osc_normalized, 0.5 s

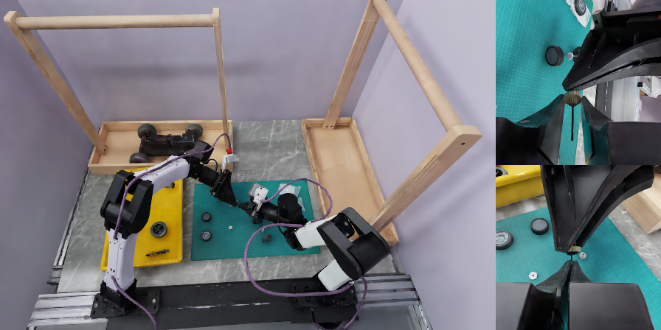R 275 -57 96, 48 86 -17, 88 -47 12, 1. L 292 -31 105, -34 -87 -37, -57 -12 81, 19. Camera -156 -49 972, 57 -3 -82, -5 -100 1

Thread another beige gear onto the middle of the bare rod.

[-0.001, -0.005, -0.010, -0.006, 0.005, -0.007, 1.00, -0.011, -0.023, -0.013, 0.000, -0.001, 0.001, 0.70]
